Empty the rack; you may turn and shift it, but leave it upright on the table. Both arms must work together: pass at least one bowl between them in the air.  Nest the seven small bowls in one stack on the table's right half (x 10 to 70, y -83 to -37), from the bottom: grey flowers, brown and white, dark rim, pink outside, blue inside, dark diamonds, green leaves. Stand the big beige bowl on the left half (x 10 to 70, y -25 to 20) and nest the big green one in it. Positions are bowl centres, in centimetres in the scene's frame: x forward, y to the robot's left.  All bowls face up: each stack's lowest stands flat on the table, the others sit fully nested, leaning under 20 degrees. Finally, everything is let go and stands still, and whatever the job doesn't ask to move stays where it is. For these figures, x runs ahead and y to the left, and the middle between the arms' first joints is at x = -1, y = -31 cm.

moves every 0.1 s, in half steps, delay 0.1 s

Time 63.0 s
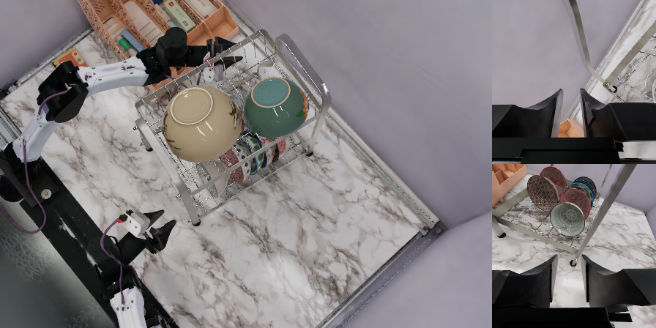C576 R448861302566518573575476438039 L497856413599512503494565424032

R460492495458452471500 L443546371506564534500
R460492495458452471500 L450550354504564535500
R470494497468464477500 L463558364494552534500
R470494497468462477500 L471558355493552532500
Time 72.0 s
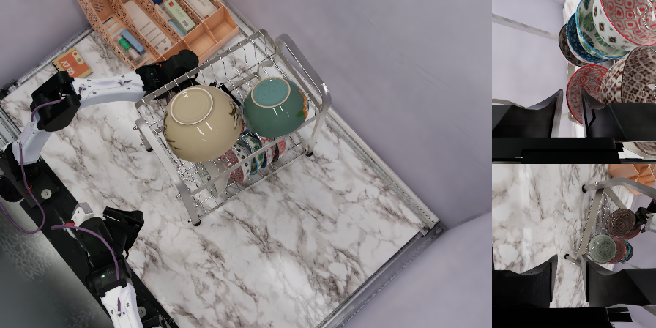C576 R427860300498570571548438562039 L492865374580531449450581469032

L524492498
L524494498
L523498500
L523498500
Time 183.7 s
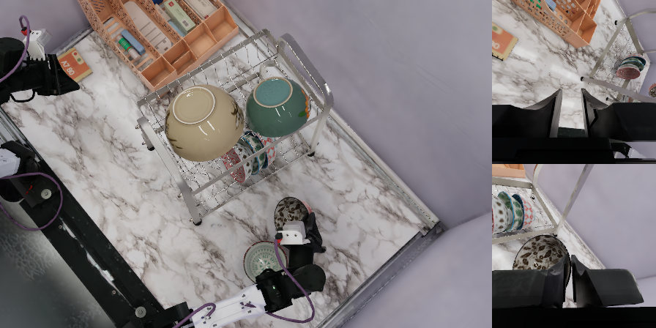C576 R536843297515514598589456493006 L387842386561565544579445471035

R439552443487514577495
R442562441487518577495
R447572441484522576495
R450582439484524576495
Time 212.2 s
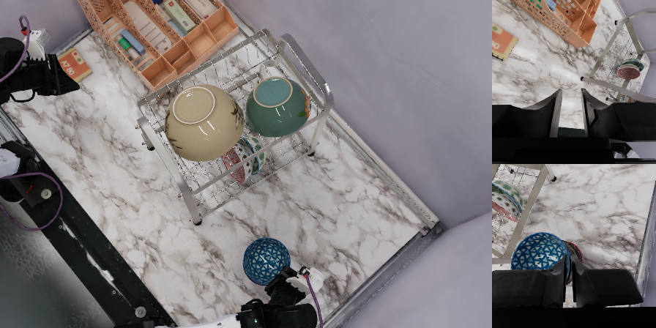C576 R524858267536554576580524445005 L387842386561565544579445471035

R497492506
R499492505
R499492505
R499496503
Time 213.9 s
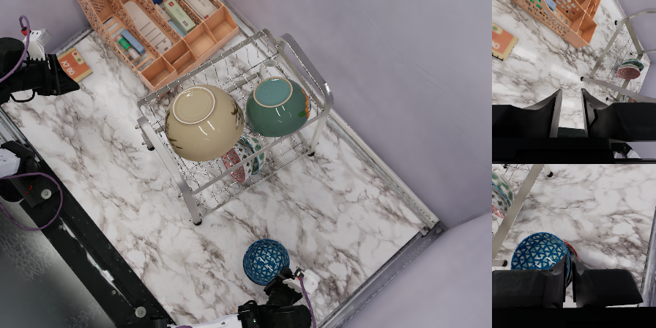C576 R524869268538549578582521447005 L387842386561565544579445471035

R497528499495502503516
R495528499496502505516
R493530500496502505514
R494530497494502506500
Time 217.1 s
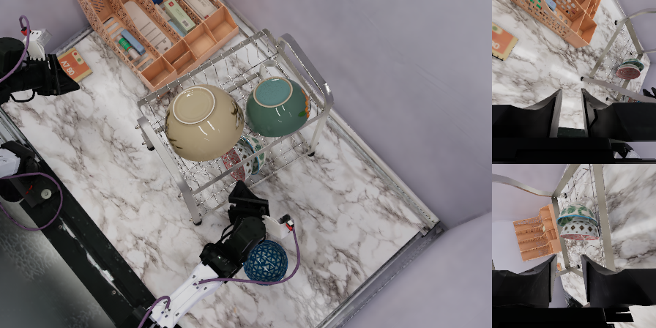C576 R498855318528548583509585448041 L387842386561565544579445471035

R483504570521534541500
R490498566524538541500
R495496559523538540500
R507494540517532529500
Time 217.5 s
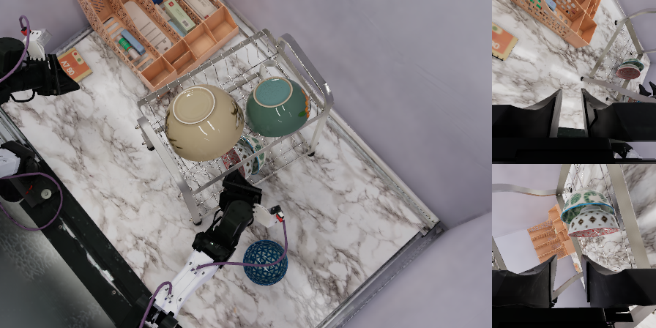C576 R492857329526546585486589456041 L387842386561565544579445471035

R510498533517530525500
R514500529515528521500
R512502528512526516500
R512510521507520512500
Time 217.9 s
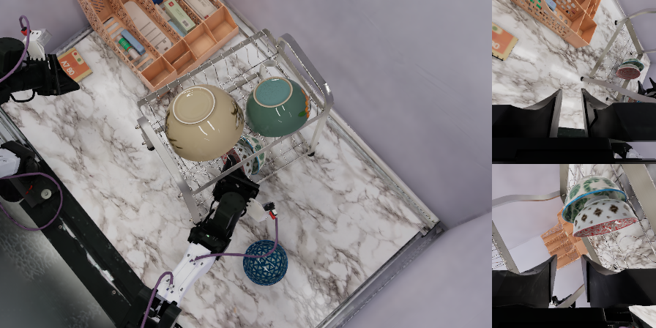C576 R490857335527544585469588464041 L387842386561565544579445471035

R517512513503516505500
R522514506503514501500
R522516506501512497500
R519514505501512497500
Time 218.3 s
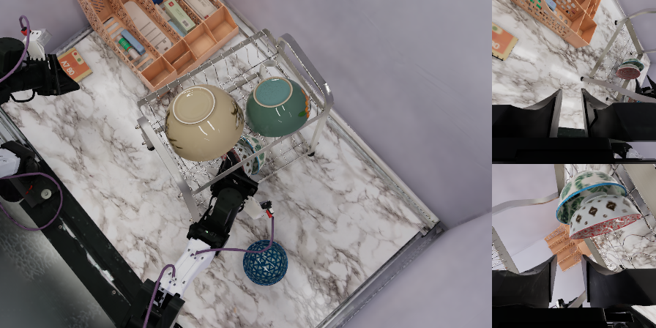C576 R490860338528545585462586467041 L387842386561565544579445471035

R516516504499510498500
R514516504498510497500
R514512501498510497500
R513506499500508496500
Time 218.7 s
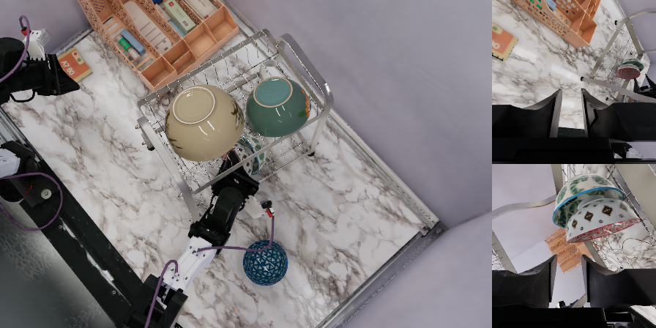C576 R490862339528545585460586468041 L387842386561565544579445471035

R513502499499508494500
R514502496499508494500
R514504496497508495500
R512504497497508495500
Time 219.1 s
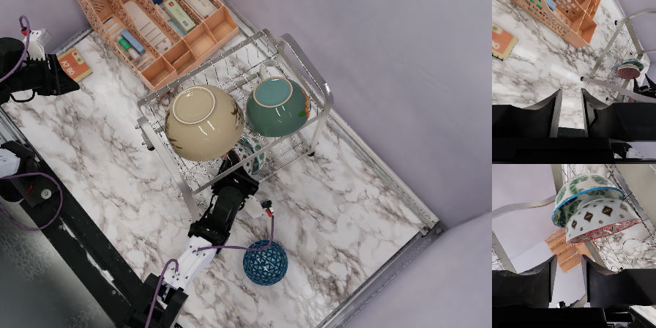C576 R490862339528545585460586468041 L387842386561565544579445471035

R512504497498508497500
R508504498498506497500
R503502498
hold
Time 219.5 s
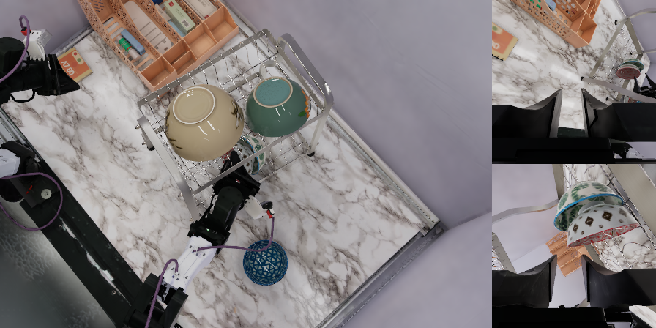C576 R492862339532545584461586469041 L387842386561565544579445471035

hold
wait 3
R502504503
R505508509
R508512514502498499500
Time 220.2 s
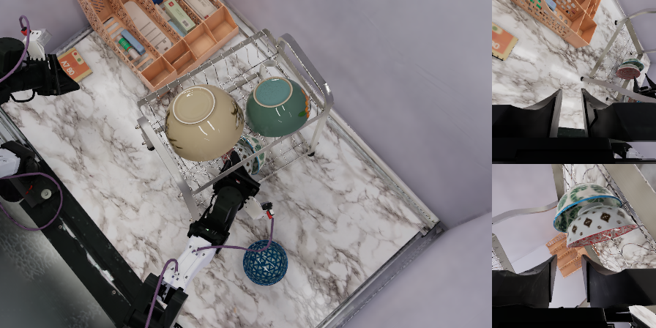C576 R492863339533545583461586469041 L387842386561565544579445471035

R511514519
R514506524
R516494528505498497500
R515482526507498496500
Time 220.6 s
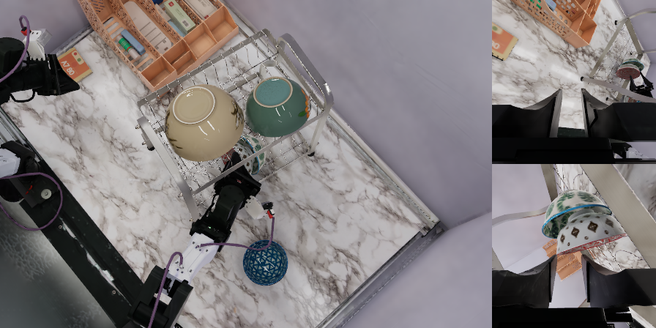C576 R492868340532547582460585467041 L387842386561565544579445471035

R516482528506500494500
R513480527506500494500
R513478527506500494500
R516478528507500496500
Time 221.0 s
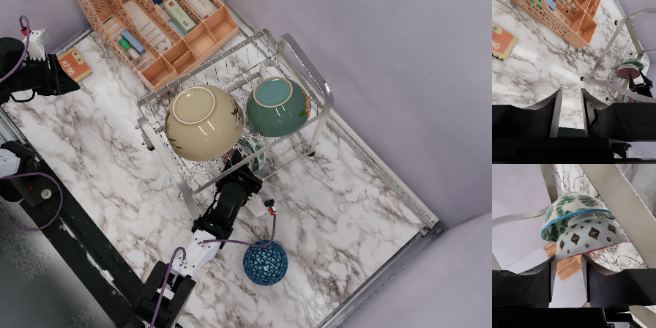C576 R493869342532547582460585467041 L387842386561565544579445471035

R517478529505500497500
R516478528505500497500
R515476521505500497500
R511476515
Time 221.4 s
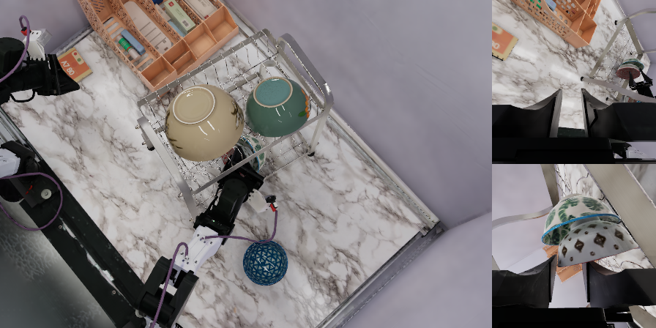C576 R495869344532546583460586467041 L387842386561565544579445471035

R508478514
R508480514
R508480514
R506482510
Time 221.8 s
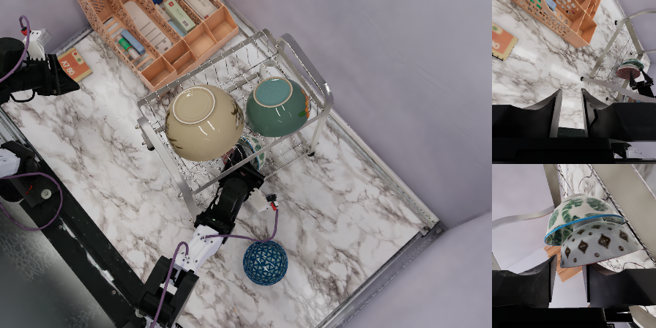C576 R495868345532545583461586468041 L387842386561565544579445471035

R503492505
hold
hold
hold
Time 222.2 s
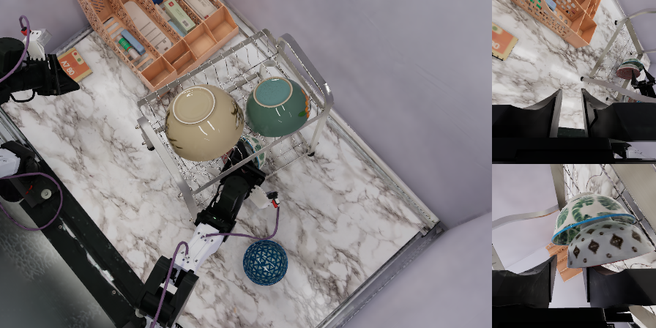C576 R496866346533544584461587469041 L387842386561565544579445471035

R502502499500500500460
R502502499500500500460
R504496500502500496473
R508496498500498493490
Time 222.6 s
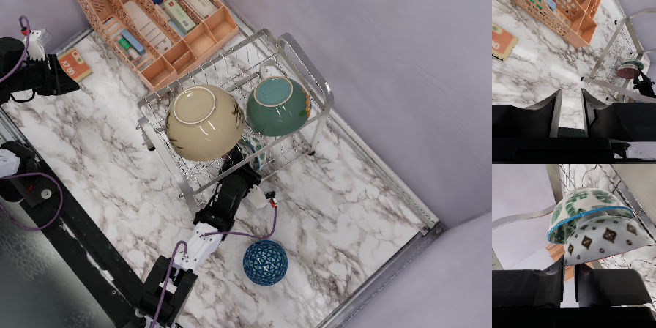C576 R494867347532545583458586469011 L387842386561565544579445471035

R508496498500498493490
R507498496500498493490
R505498497500498493490
R506498499500498493490
R505498497500498493490
R505498497500498493490
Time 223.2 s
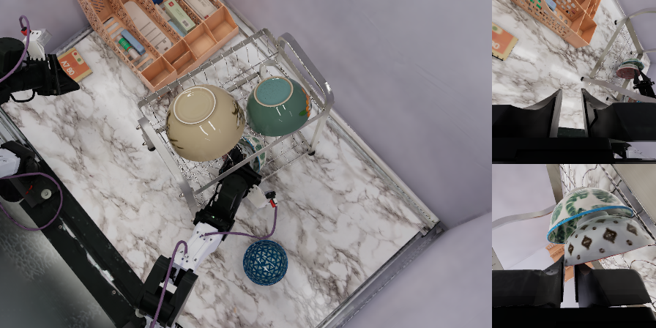C576 R494867347531545584460586469010 L387842386561565544579445471035

R507502496499502498492
R509502495500506504492
R508500493502508503492
R506498494504506500492
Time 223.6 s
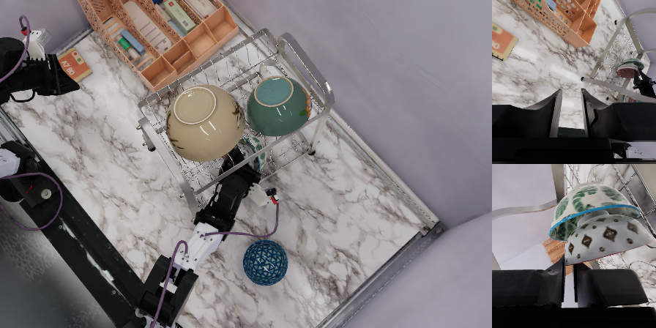C576 R493866347530543585466588467009 L387842386561565544579445471035

R505496493506506494492
R502494492510504490492
R500494493512502484492
R500492493512502481492
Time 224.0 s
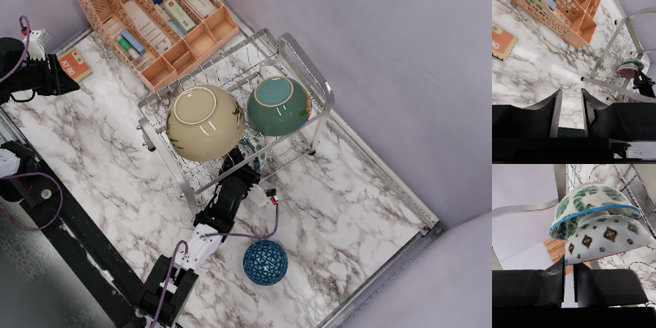C576 R493866347531540586468590470009 L387842386561565544579445471035

R499490494513502479492
R499490494514502476492
R499488494515502475492
R498488497515502475492
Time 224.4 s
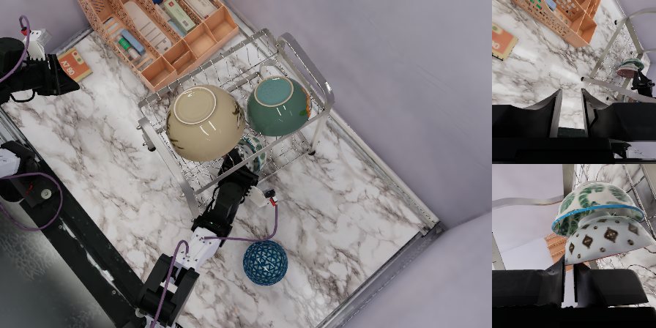C576 R492865346532533589476594474009 L387842386561565544579445471035

R498488497515502475492
R498486497515502475492
R497486495515504475492
R495486496514504476492
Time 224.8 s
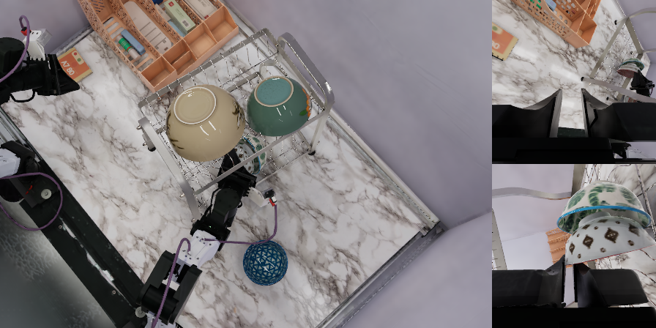C576 R491865345532523592487597480009 L387842386561565544579445471035

R495486496514502476492
R494486497514502476492
R491486496513500474492
R487486494514498476492
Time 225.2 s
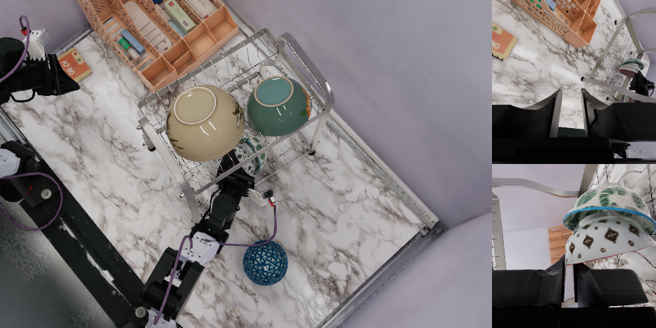C576 R490864345533515593499599485009 L387842386561565544579445471035

R484486493512498477492
R483486494514496476492
R481486495513494479492
R479484496515492478492
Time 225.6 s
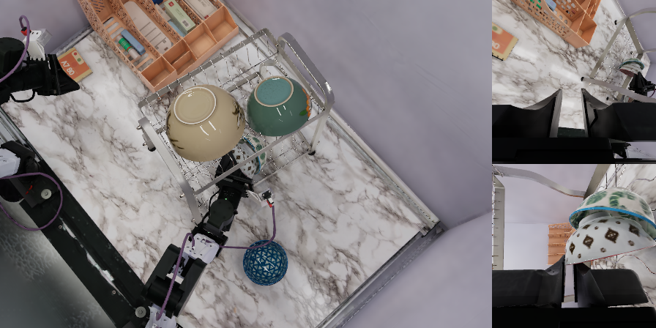C576 R489863344533507594510599489009 L387842386561565544579445471035

R482486497512494484492
R485486497508496491492
R489484497507498496492
R490486499506498499492
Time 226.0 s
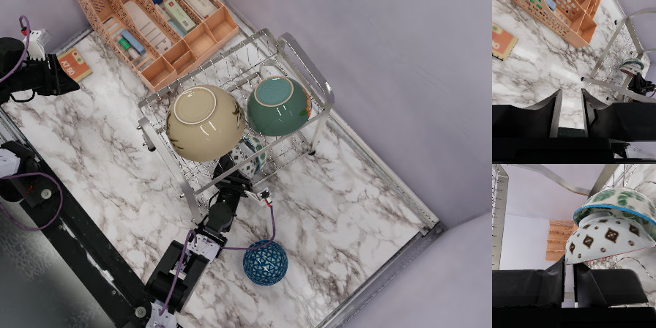C576 R488863344530502595518598492009 L387842386561565544579445471035

R490486499506500499492
R490486499507500500492
R492486498507500500492
R491486501505498501492
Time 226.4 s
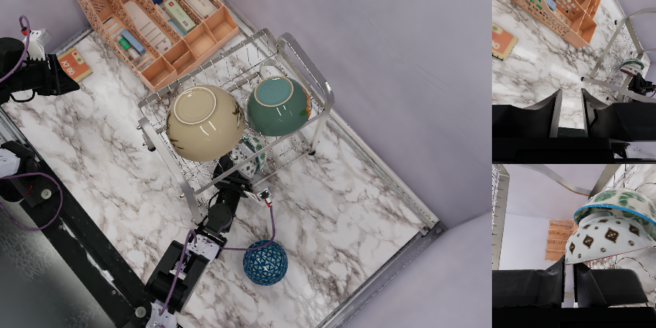C576 R488863343531501595519598493009 L387842386561565544579445471035

R492488502
R490488503
R490488503
R490490503
R492490502
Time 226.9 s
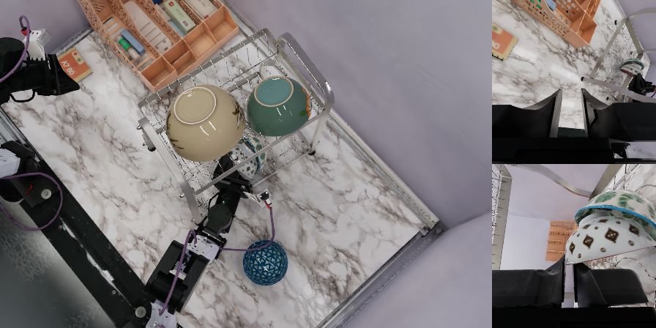C576 R488863343532500595519598493009 L387842386561565544579445471035

R496492500
R497492502
R497494502
R497494502
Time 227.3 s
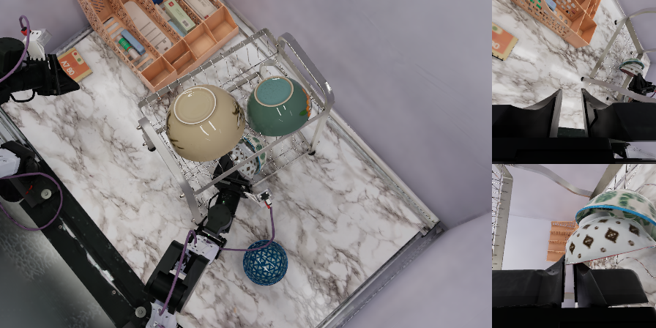C576 R488862343531500595519598494009 L387842386561565544579445471035

R498494501
R498494501
R498494501
R498494501
R498494501
R500494500
R500494500
R500494500
R495488499507498492492
R491480496509494483492
R486480492509490476492
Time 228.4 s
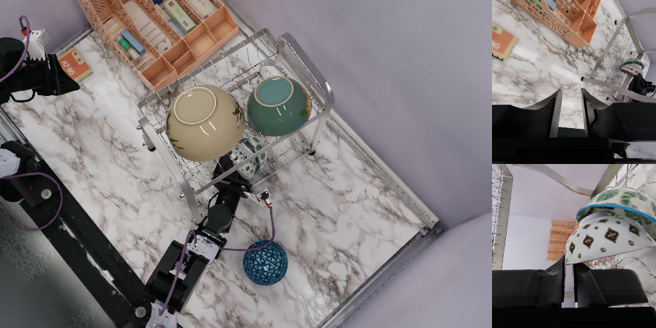C576 R488862343530499595519598495009 L387842386561565544579445472035

R483488491509488472492
R480494489504488475492
R481498488501488478492
R488510488496492486492
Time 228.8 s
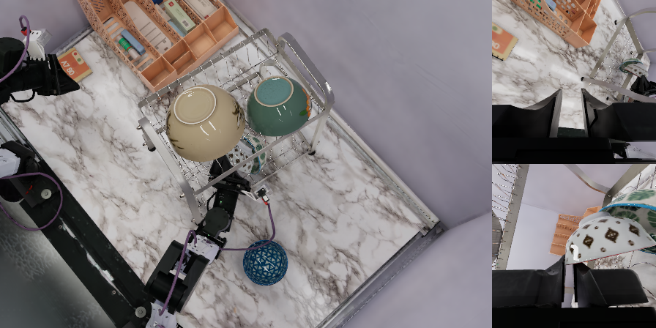C576 R484857343523490597530595503009 L387842386561565544579445472035

R496514489495496491492
R501512490496500493492
R502512492495502496492
R505510493497502495492
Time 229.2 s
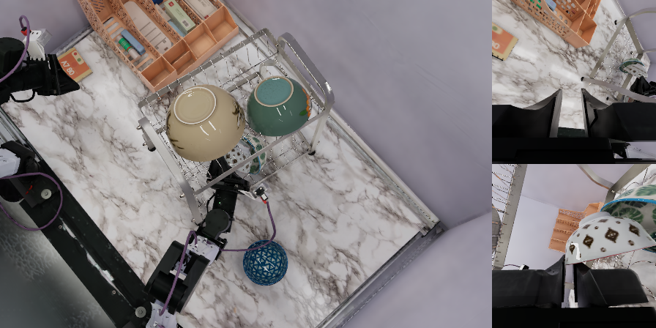C576 R483857342519490598532595504009 L387842386561565544579445472035

R505510493
R505510493
R504506495
R502504499
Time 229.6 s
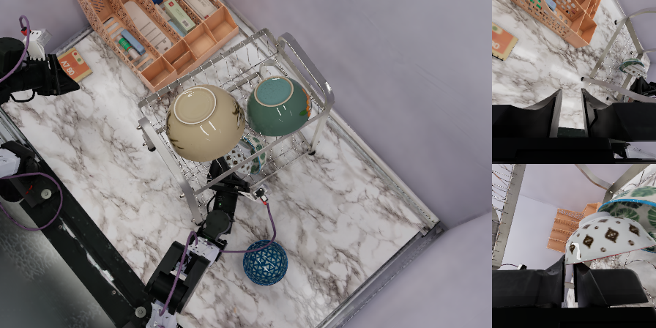C576 R483858342520490598534594502009 L387842386561565544579445472035

hold
R495486496499498505492
R489474493495494512492
R486458485492490518492
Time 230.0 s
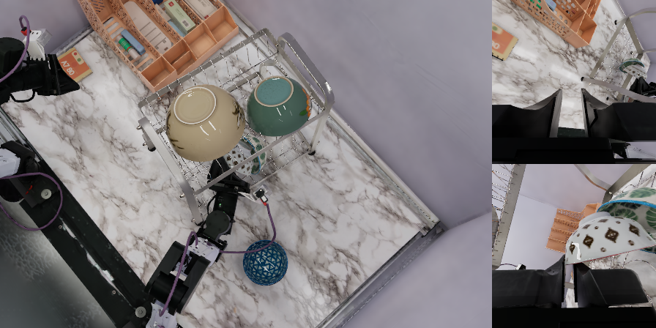C576 R483857341520490598535594502009 L387842386561565544579445472035

R489452481490486527492
R498468476482482517492
R504490475475480508492
R511506471467478491492
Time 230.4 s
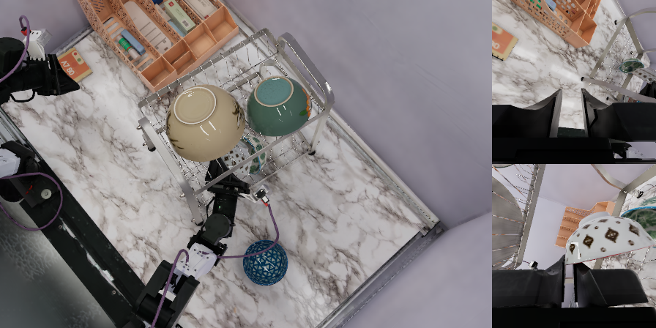C576 R482846337515490598532594505009 L387842386561565544579445472035

R512506470466478478492
R510494466468476465492
R509486460471474459492
R506488455470472457492
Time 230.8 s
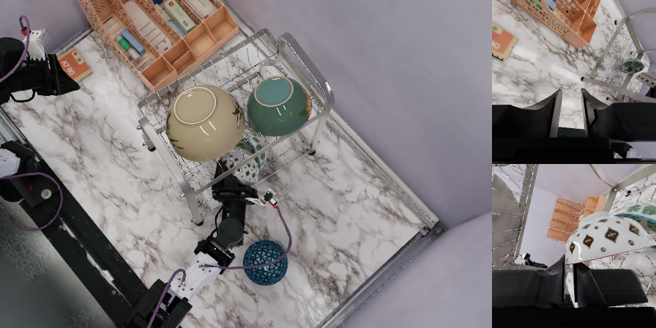C576 R486844331507501600543590496009 L387842386561565544579445472035

R505496449469472458492
R504506442465474460492
R500512440462474462492
R498522437458474464492
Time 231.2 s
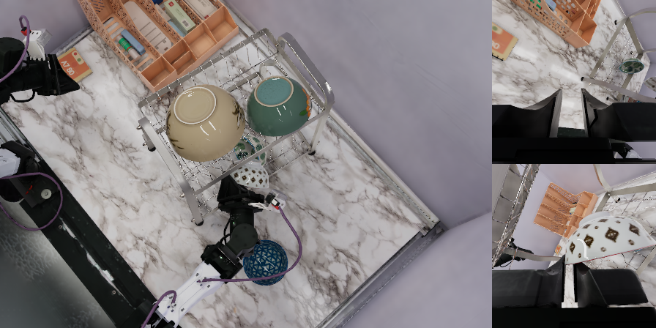C576 R489839322500510599564576492009 L387842386561565544579445472035

R495528436457476465492
R491540433451478468492
R485548430451478471492
R484550428449480472492
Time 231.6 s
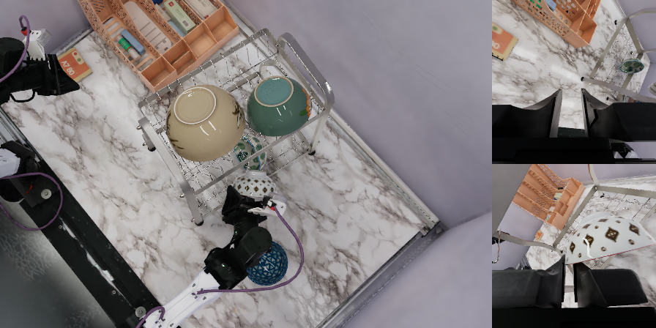C576 R491839314497527596581558486009 L387842386561565544579445472035

R485550426449482472492
R489546425449482472492
R492542423448484470492
R495540424448482470492
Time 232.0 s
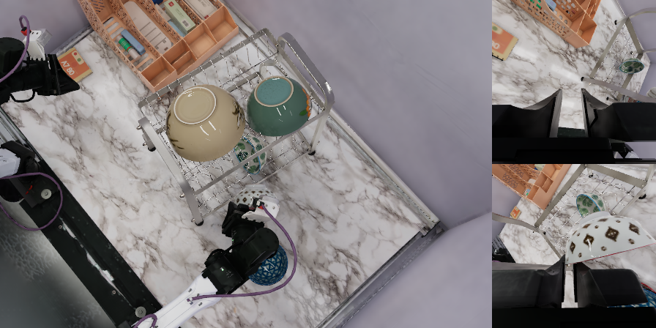C576 R492843305498545589591538483009 L387842386561565544579445472035

R496538421449482472493
R496536421449482472493
R498534420449480472493
R499530419450480474493
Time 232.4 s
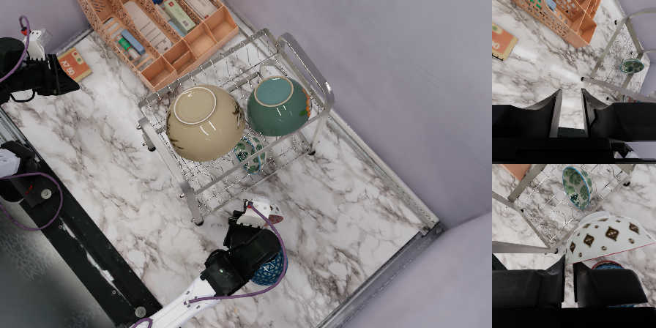C576 R494847296502562578597517484009 L387842386561565544579445472035

R500524421448478475493
R502520420448478475493
R503520422447478477493
R501522423446476478493
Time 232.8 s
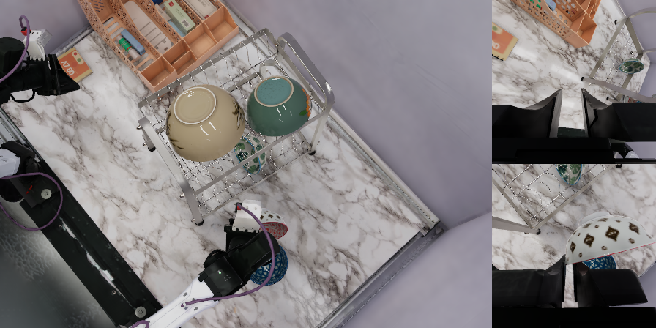C576 R496849287509575565600496492008 L387842386561565544579445472035

R498524425445476481493
R497522428443474482493
R495522429443474485493
R494522434443472485493
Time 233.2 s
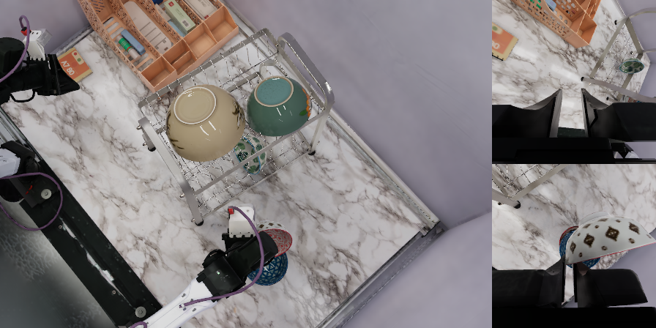C576 R500851278516586549598480504008 L387842386561565544579445472035

R493522437442472488493
R494522439440474489493
R495522440440474489493
R496522442438474490493
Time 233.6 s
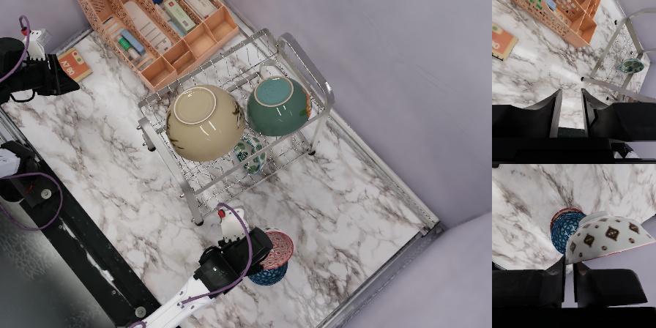C576 R501852271522592533593470521008 L387842386561565544579445472035

R497524444438474490493
R492524451447482496493
R491528452445482497493
R489532453445484497493
